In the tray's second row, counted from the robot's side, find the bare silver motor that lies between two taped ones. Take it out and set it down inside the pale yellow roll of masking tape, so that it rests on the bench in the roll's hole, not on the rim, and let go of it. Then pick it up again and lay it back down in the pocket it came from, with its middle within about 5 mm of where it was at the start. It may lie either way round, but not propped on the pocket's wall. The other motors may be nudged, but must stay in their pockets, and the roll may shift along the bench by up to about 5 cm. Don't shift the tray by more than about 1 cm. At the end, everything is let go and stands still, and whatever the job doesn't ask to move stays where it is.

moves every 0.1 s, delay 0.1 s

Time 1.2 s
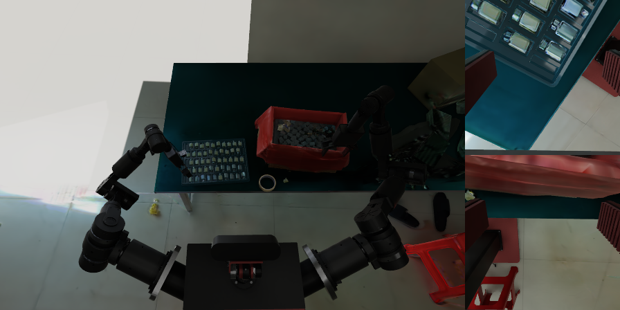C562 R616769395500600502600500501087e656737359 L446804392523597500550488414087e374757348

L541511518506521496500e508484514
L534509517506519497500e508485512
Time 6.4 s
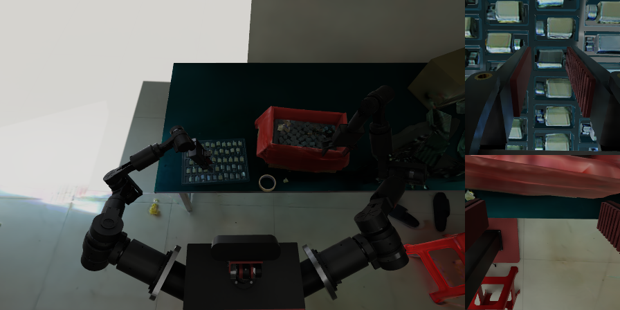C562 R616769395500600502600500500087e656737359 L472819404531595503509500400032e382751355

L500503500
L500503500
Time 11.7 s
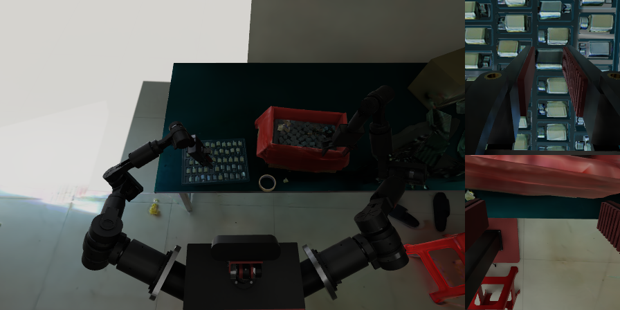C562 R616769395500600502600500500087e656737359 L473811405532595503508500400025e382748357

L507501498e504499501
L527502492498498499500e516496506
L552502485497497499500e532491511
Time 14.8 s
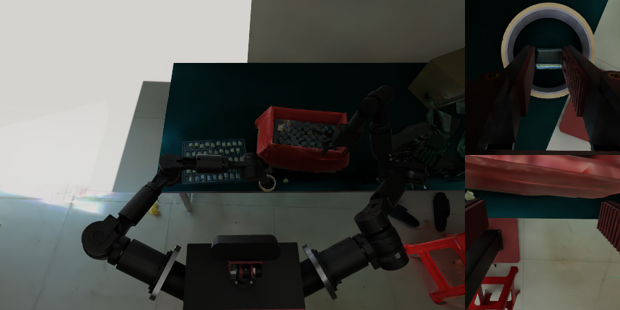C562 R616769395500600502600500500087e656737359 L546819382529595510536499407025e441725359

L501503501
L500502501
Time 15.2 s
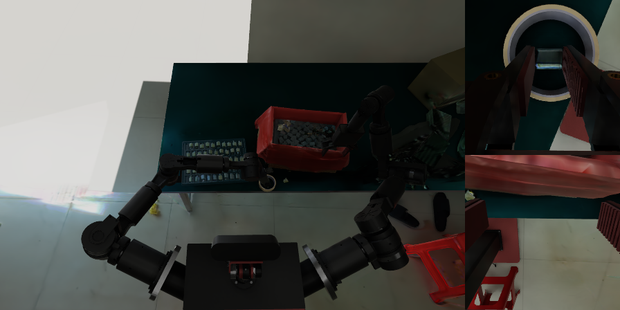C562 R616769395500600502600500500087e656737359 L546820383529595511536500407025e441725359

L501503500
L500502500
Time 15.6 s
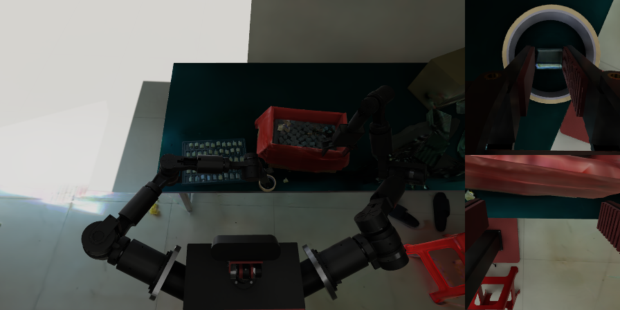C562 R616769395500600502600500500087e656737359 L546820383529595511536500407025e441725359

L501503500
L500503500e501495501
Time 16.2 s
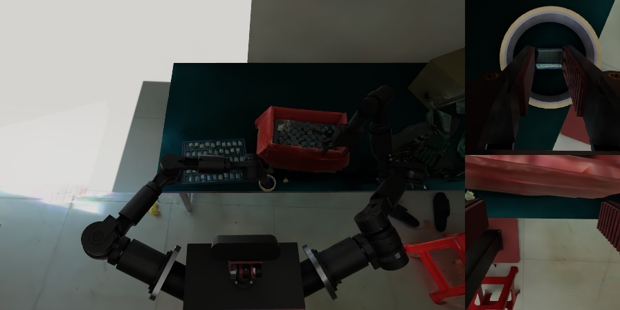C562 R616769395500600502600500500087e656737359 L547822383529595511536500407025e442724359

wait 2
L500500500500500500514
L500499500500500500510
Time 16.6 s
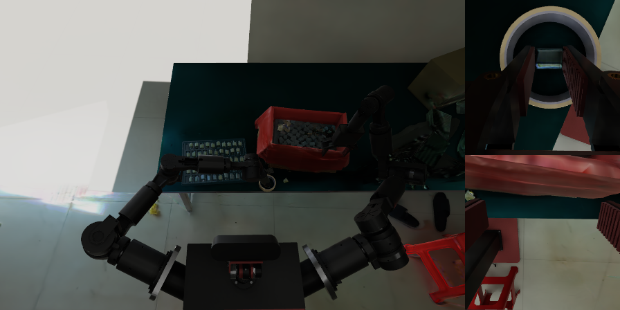C562 R616769395500600502600500500087e656737359 L547822383529595511536500407026e442724359

L500499500500500500507
hold
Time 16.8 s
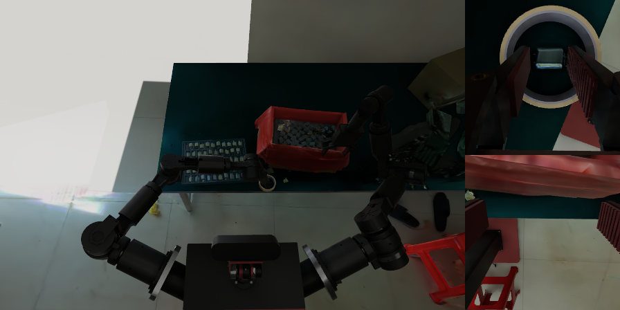C562 R616769395500600502600500500087e656737359 L547822383529595511536500407034e442724359

L499493499
L497487499
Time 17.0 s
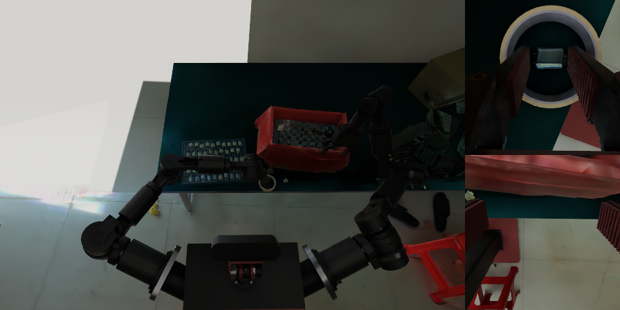C562 R616769395500600502600500500087e656737359 L547822383529595511536500407034e442724359

L498491500
L500497500
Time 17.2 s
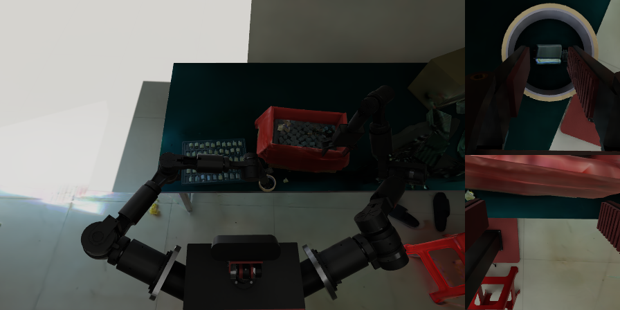C562 R616769395500600502600500500087e656737359 L546820383529595511536500407034e441723360

hold
hold
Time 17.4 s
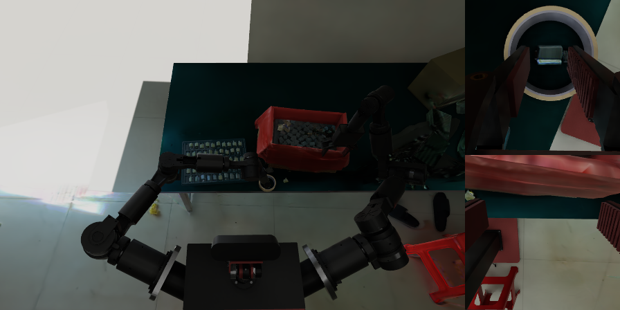C562 R616769395500600502600500500087e656737359 L546819383529595511536500407034e441722360

L500500500
L501501500
L502502501
L502502501
L502502500
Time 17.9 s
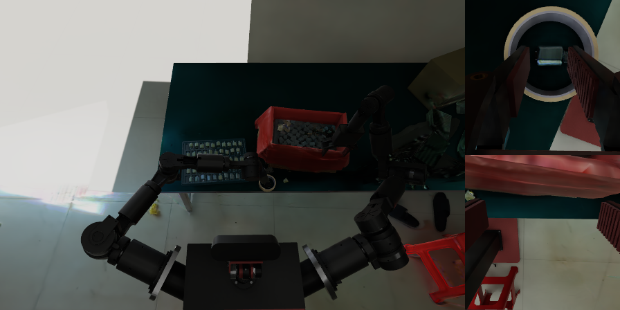C562 R616769395500600502600500500087e656737359 L546819383529595511536500407034e442722360

L502501500
hold
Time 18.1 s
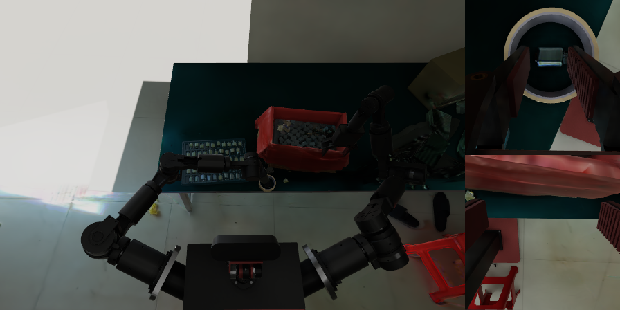C562 R616769395500600502600500500087e656737359 L547819383529595511537500407034e442723359

L501502500
L501502500
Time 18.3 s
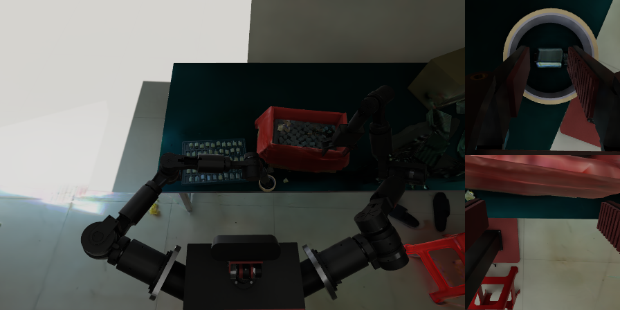C562 R616769395500600502600500500087e656737359 L547820383529595511537500407034e442723359

L500502500
L500503500
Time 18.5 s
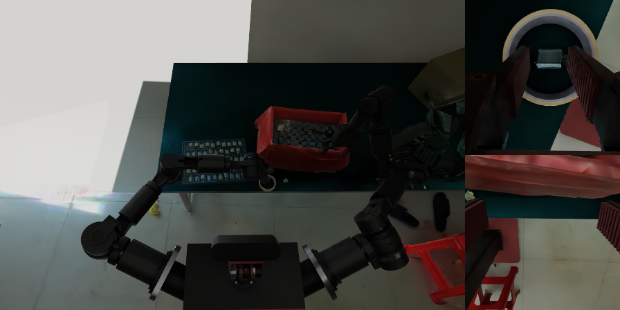C562 R616769395500600502600500500087e656737359 L547820383529595511537499407034e442723359

L500503500e501495500
L501502500e501494500
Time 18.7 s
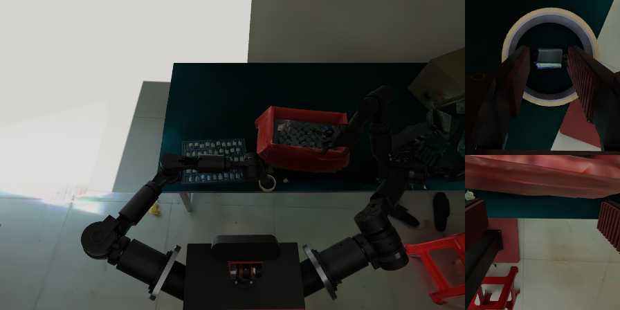C562 R616769395500600502600500500087e656737359 L547821383529595511537499407034e442723359

L501502501
hold
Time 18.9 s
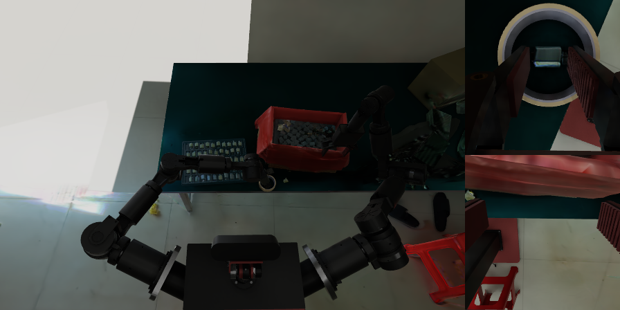C562 R616769395500600502600500500087e656737359 L547822383529595510536499407034e443722359

hold
hold
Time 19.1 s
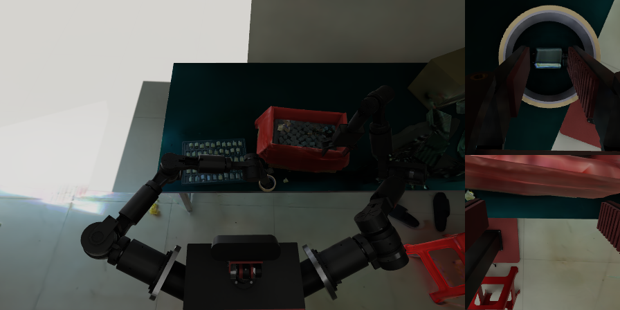C562 R616769395500600502600500500087e656737359 L547822383529595511536499407034e443722359

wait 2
L500500500500500500495
L500499500500500500495
L500499500500500500492
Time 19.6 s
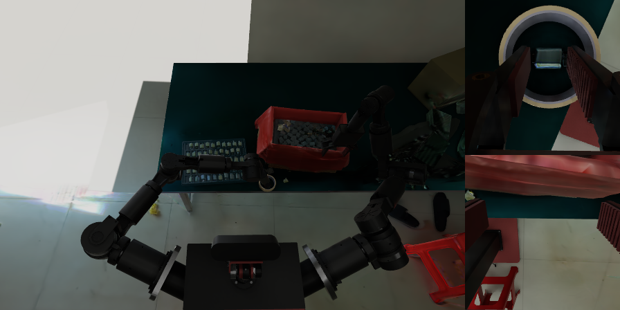C562 R616769395500600502600500500087e656737359 L547822383529595511536499407031e443722359

L500500500500500500492
L500500500500500500492
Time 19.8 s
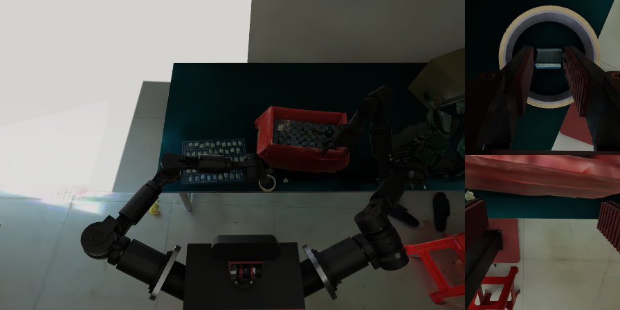C562 R616769395500600502600500500087e656737359 L547822383529595511536499407027e443722359

L500500499500500500492
L500500500500500500495
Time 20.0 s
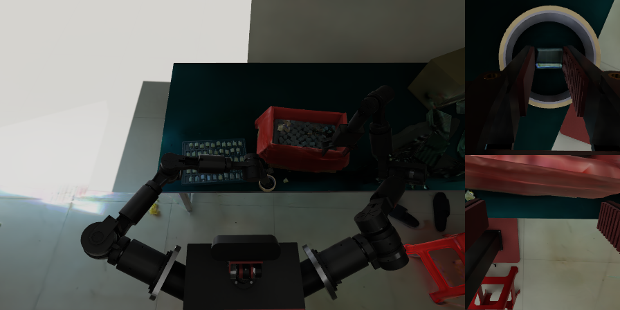C562 R616769395500600502600500500087e656737359 L547822383529595511536499407025e443722359

L500500500500500500495
L498490499500500500506
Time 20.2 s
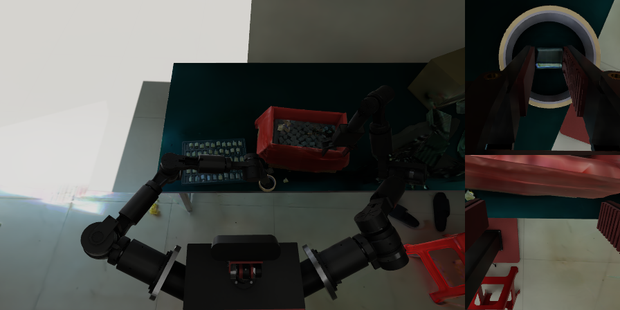C562 R616769395500600502600500500087e656737359 L547822383529595511536499407025e443722359

L495480498
L493475498
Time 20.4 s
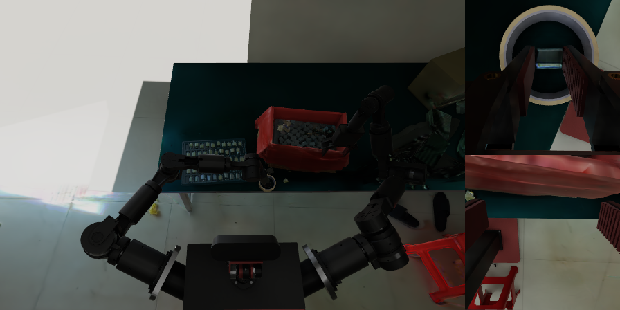C562 R616769395500600502600500500087e656737359 L546820383529595511536500407025e442721360

L492474498
L496484500
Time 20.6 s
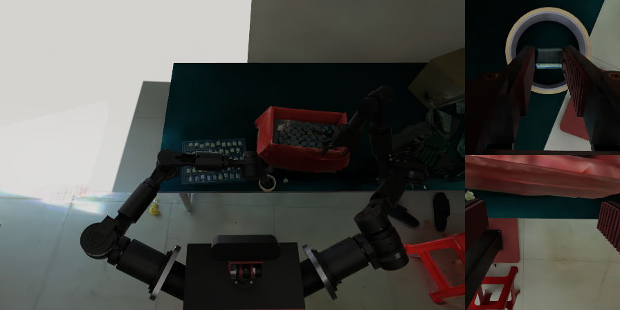C562 R616769395500600502600500500087e656737359 L545816382529595511536500407025e440719361

L499495501
hold
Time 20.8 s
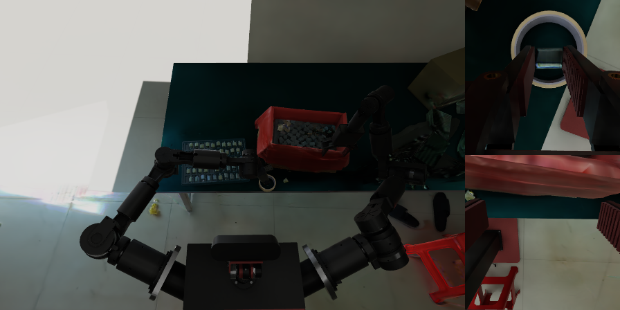C562 R616769395500600502600500500087e656737359 L544811382529595511536500407025e439716362

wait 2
L495501504e496500502
L482502512499502500500e483502508
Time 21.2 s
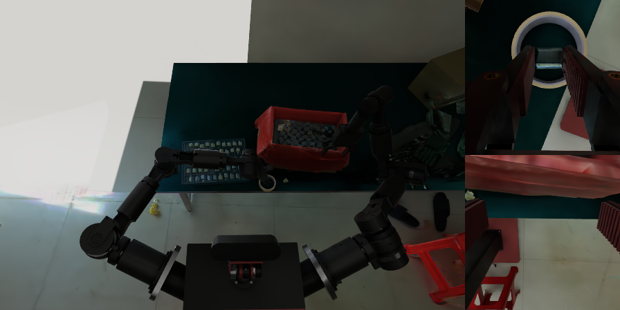C562 R616769395500600502600500500087e656737359 L545811382529595511536500407025e439716362

L463503522499505500500e465503514
L445504530498506500500e448504517
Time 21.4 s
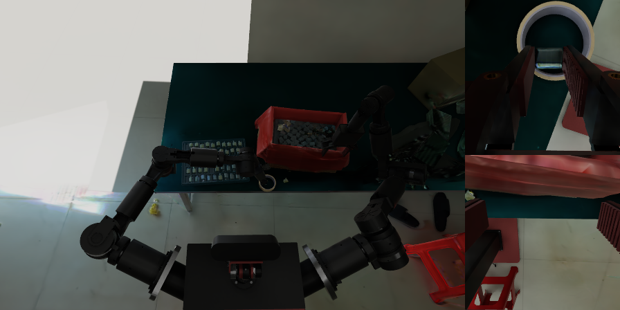C562 R616769395500600502600500500087e656737359 L539812385529595509533499406025e434717364

L430504535498506500500e435504516
L420504534499507500500e426504512
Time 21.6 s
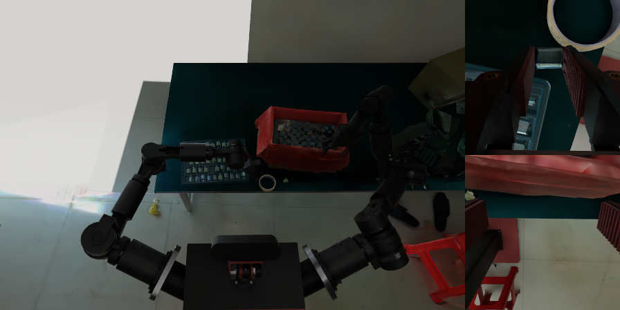C562 R616769395500600502600500500087e656737359 L527813391530595507527498404025e422718367

L414503531500508500500e422502505
L411502526500507499500e421500498
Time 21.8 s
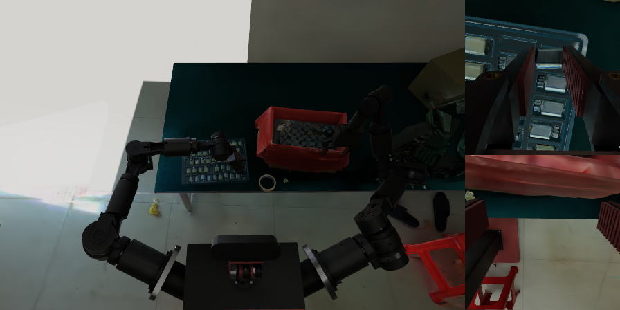C562 R616769395500600502600500500087e656737359 L510813398530595505520498402025e407718369

L416501520500506499500e426497492
L426500513501505500500e438496489
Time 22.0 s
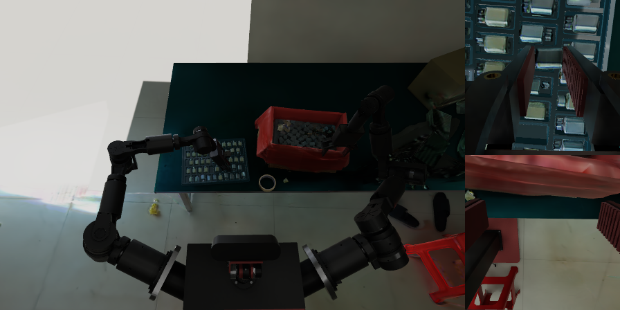C562 R616769395500600502600500500087e656737359 L492814402531595503514498401025e391718369

L442498508502504500500e452496488
L465499504e472497492
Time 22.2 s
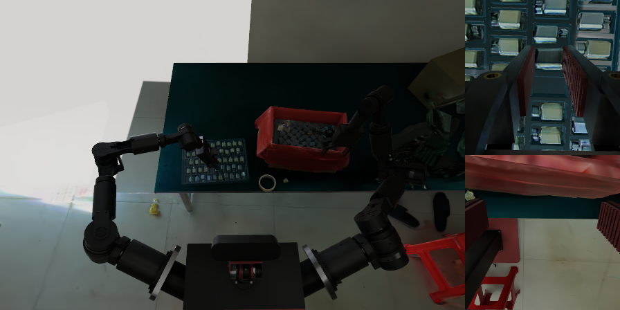C562 R616769395500600502600500500087e656737359 L478814404531595503510500400025e380717366

L486500502e489498497
L497499500
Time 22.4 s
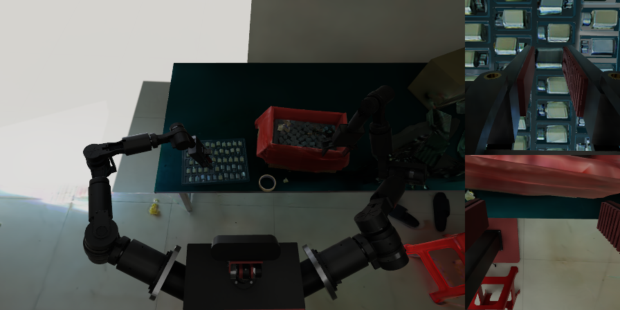C562 R616769395500600502600500500087e656737359 L472814405531595503509500400025e374717365

hold
hold
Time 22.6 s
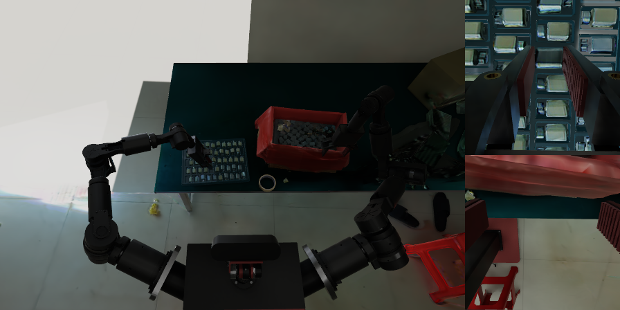C562 R616769395500600502600500500087e656737359 L472814404531595503509500400025e374717364

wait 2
L501505500e502502500
L501514500e503506500
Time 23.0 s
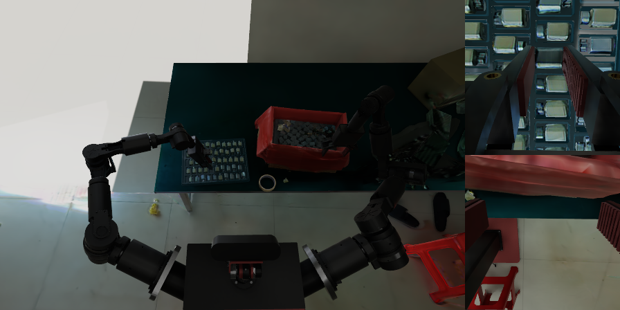C562 R616769395500600502600500500087e656737359 L472814404531595503509500400025e374717364

L500515500e502507500
L500509499e501504500
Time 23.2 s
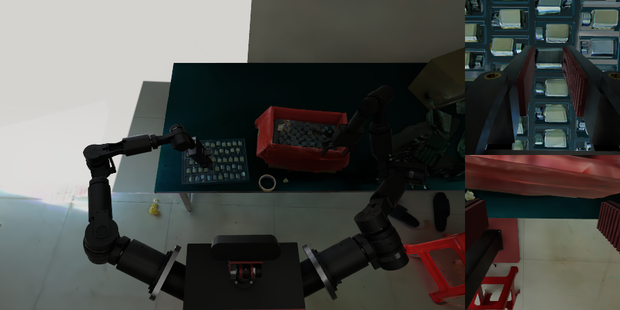C562 R616769395500600502600500500087e656737359 L473816404531595503509500400025e374718364

L500502500
hold
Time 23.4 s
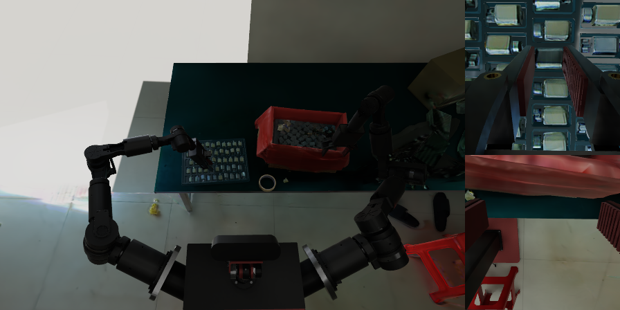C562 R616769395500600502600500500087e656737359 L473818404531595502509500400025e374718364

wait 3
L500501500
L499502501
L499502501
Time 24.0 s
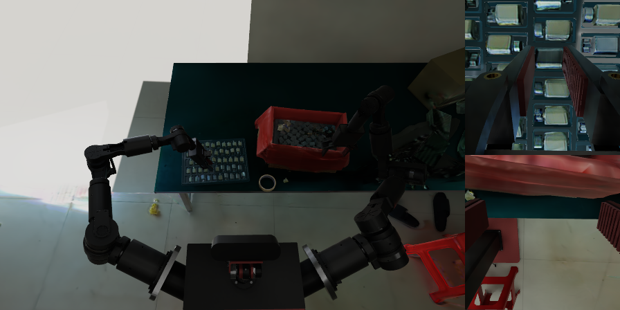C562 R616769395500600502600500500087e656737359 L473818404531595503509500400025e375718364

L499502501
L500502501
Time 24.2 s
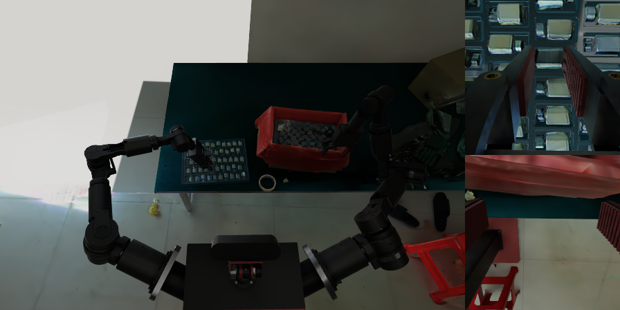C562 R616769395500600502600500500087e656737359 L473818404531595503509500400025e375719364

L500502500
L500503500
